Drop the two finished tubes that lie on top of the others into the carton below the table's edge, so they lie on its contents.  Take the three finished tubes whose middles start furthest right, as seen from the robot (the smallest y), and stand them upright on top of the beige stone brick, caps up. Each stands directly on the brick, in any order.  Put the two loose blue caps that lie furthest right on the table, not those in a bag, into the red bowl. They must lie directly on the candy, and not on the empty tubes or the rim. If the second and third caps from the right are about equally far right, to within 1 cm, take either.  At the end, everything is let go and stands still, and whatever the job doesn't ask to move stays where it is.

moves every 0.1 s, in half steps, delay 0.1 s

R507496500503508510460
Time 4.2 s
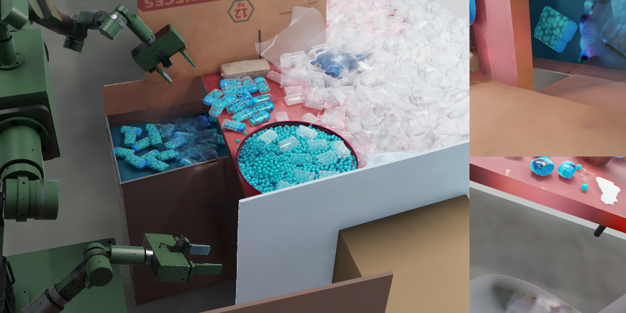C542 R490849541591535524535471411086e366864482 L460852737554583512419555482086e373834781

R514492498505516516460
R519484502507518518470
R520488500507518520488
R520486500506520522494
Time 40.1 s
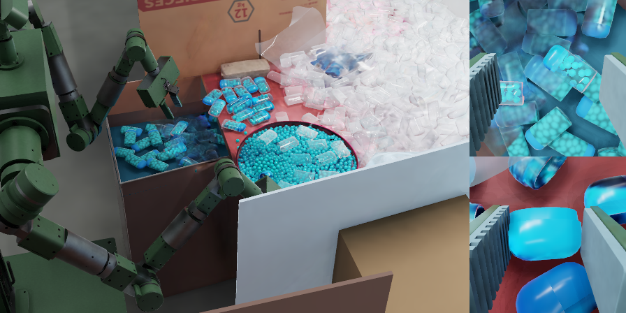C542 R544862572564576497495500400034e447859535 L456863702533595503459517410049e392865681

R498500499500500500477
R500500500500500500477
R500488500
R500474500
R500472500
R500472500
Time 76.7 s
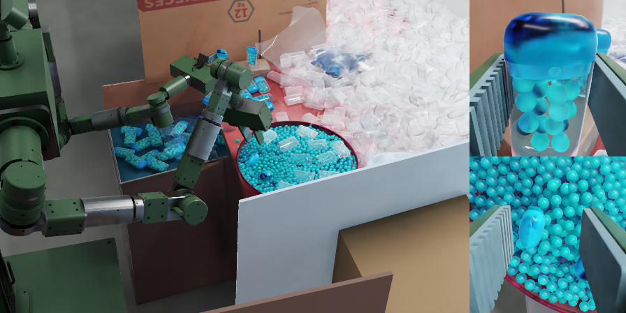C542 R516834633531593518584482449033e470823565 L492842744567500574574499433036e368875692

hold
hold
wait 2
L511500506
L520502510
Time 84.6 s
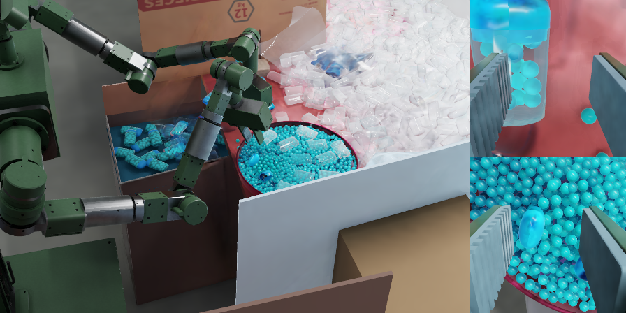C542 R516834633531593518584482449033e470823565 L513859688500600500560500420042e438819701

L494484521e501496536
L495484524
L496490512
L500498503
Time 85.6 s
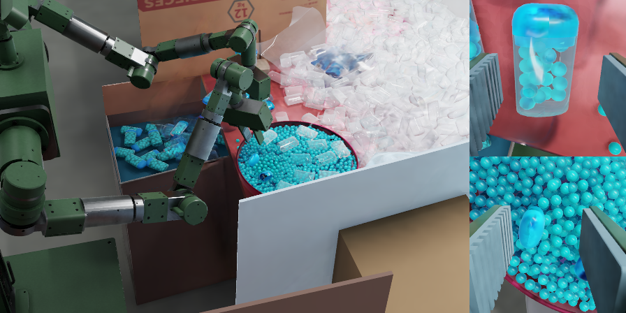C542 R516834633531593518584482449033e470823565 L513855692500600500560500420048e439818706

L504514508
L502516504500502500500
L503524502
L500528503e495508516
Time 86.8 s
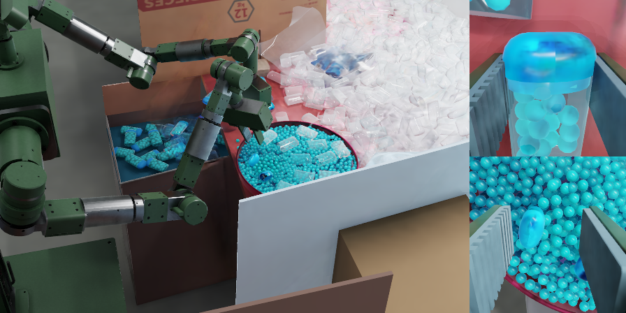C542 R516834633531593518584482449033e470823565 L514864693501600500556499417036e437820709

L499500502500500500475
L500490500
L500478500
L500472500
L500472500
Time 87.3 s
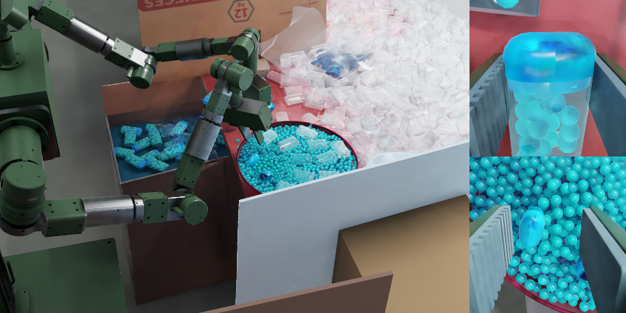C542 R516834633531593518584482449033e470823565 L514862694500600501556500417036e437820710

L498470499508498489490
L497472498517496480490e488526513
L495476496521496476490e484532515
L493476500523496472490
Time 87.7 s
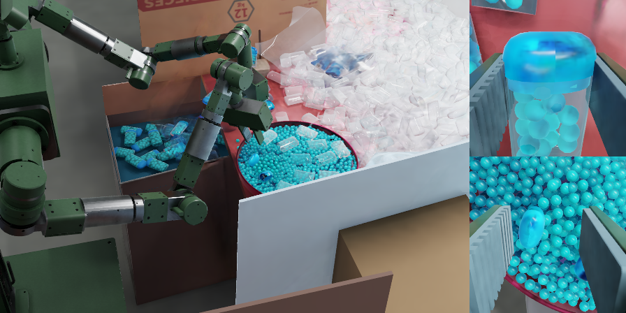C542 R516834633531593518584482449033e470823565 L514855693511599509558501418036e437822711

L492476497523496472490
L492476494525496474490
L491476496526496472490
L492476497524496471490
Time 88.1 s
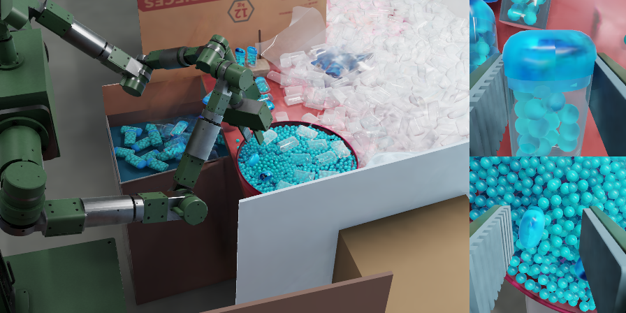C542 R516834633531593518584482449033e470823565 L512850692530591527561503421036e433828712

L492476497524496471490
L492476497525496474490
L492474497525496474490
L492474497524496471490
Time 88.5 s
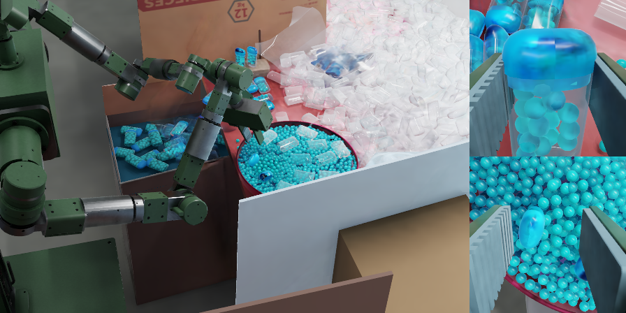C542 R516834633531593518584482449033e470823565 L511844692547576545565505424036e430833712

L492474497524496471490
L491474496525496474490e478534473
L495484496514498485490e480530473
L497498498
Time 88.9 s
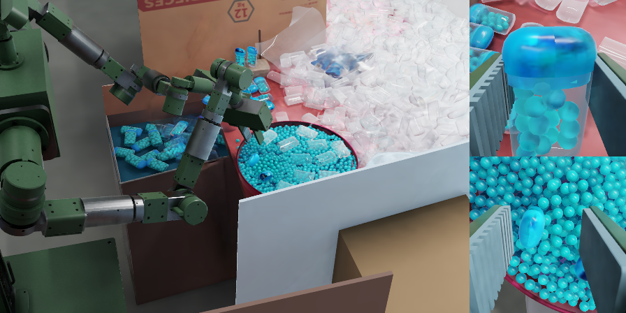C542 R516834633531593518584482449033e470823565 L509839691559557558568505427036e428837711

hold
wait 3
L504502501498500499490e497504498
L512504504496500492490e485518496
L522506511490500483490e470538493
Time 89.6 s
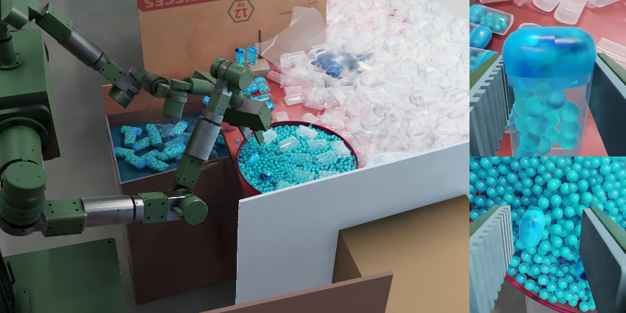C542 R516834633531593518584482449033e470823565 L510839691560555558568503427036e426840709

L526510525487500478490e453556489
L526508542489500474490e438566486
L520506563494496471490e425572483
L505506589500492467490e410576480
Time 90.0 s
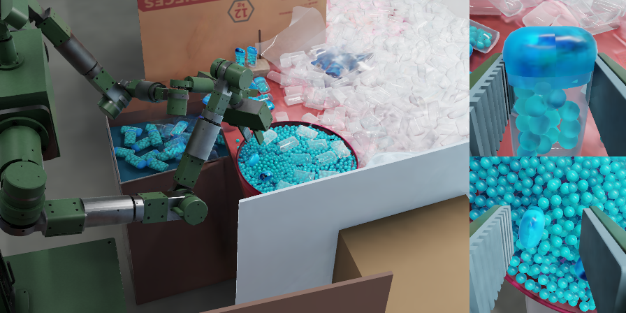C542 R516834633531593518584482449033e470823565 L515839699569548554567485427036e415851707

L488506606510490470490e401574478
L468508622519486474490e392568474
L450508625526486479490e392558474
L434506621532486487490e392550474
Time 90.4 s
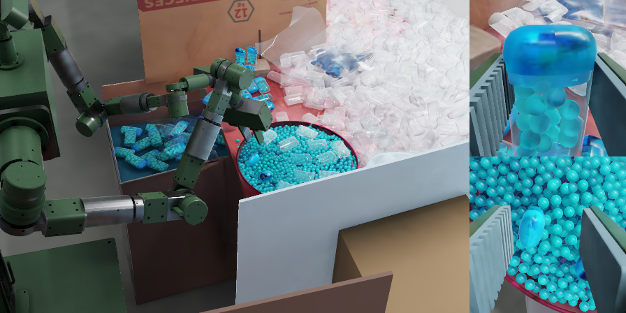C542 R516834633531593518584482449033e470823565 L512839722573526563568477431036e395865702

L427510603535488496490e399538471
L428510586536490499490e406530475
L436510565532494504490e420522480
L452508544525496506490e441514485
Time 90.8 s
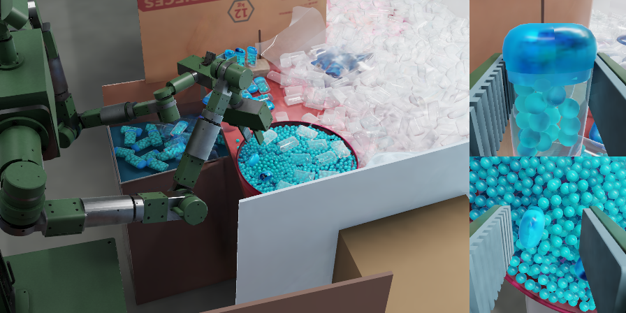C542 R516834633531593518584482449033e470823565 L498840743568505573573492432036e375874697

L472504524515498504490e466506489
L490504507e488502496
hold
hold
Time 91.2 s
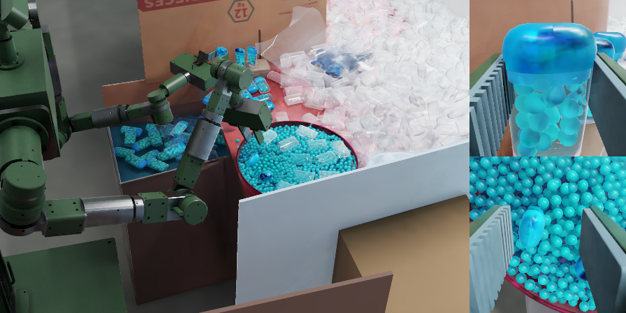C542 R516834633531593518584482449033e470823565 L493841748567500574574500433036e368875695

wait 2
L509502504
L520504510
L523506512
L522506511
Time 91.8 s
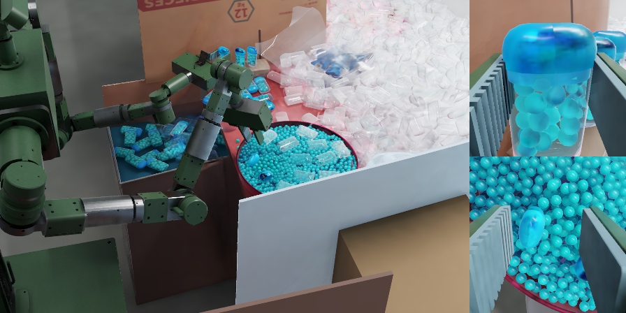C542 R516834633531593518584482449033e470823565 L495842749567500574574500433036e369875696

L518510509
L514516505
L506516502
L502510501e499500514
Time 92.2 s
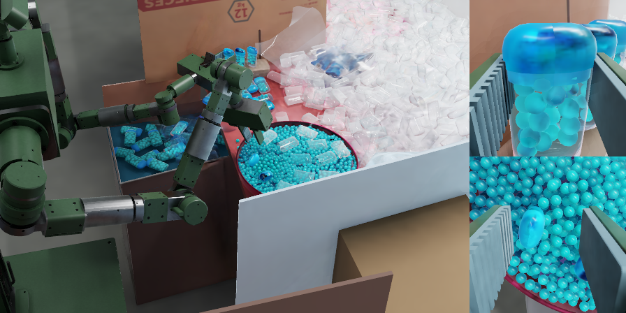C542 R516834633531593518584482449033e470823565 L498844750567500574574499433036e371874698

L500504500500500500515e500500513
L499500502500500500515
L500502500500500500508
hold
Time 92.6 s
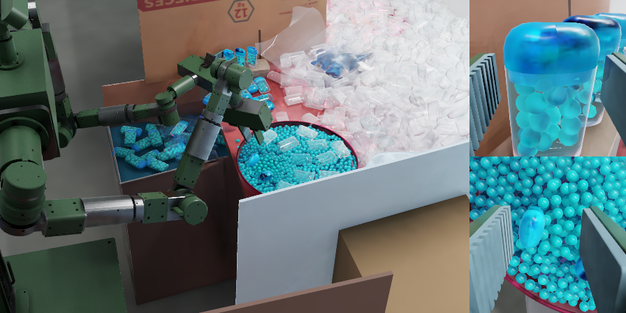C542 R516834633531593518584482449033e470823565 L498845751567500574574500433050e371875700

hold
hold
L495494494
L488488489
L485486486
